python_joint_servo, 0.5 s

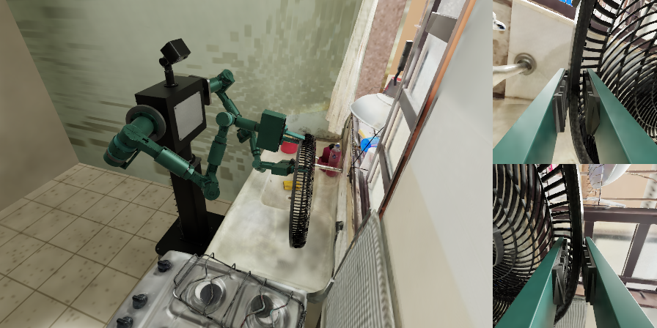R joints -43 96 66 -112 -31 87 -68, 608 -139 495, 99 1 -14, 14 4 99, 13. L joints 46 91 -11 -39 72 63 -146, 630 101 195, 96 -16 21, -21 -95 24, 13. Camera 702 -1007 962, -28 78 -56, 94 34 0
right.servo_j([-0.753, 1.668, 1.158, -1.962, -0.544, 1.519, -1.188])
right.gripper.move(0.013)
left.servo_j([0.809, 1.587, -0.200, -0.675, 1.258, 1.107, -2.540])
left.gripper.move(0.013)

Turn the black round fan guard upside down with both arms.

right.servo_j([-0.819, 1.650, 1.069, -2.058, -0.658, 1.514, -1.128])
right.gripper.move(0.000)
left.servo_j([0.789, 1.546, -0.219, -0.761, 1.222, 1.035, -2.446])
left.gripper.move(0.008)
